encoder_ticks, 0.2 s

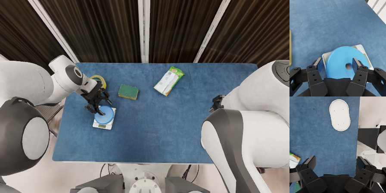R joints -1 -42 1 -154 0 112 45, 322 -251 306, -2 -2 -100, -100 0 2, 85. L joints 3 26 4 -123 -32 116 99, 448 209 55, -38 -50 -78, -88 44 14, 60. Camera 194 -12 846, 38 2 -92, 3 -100 0
2041,1575,2060,292,2047,3321,2561,85,2077,2343,2099,647,1684,3367,3171,60

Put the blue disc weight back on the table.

2041,1575,2060,292,2047,3321,2561,85,2080,2365,2094,654,1675,3383,3188,60
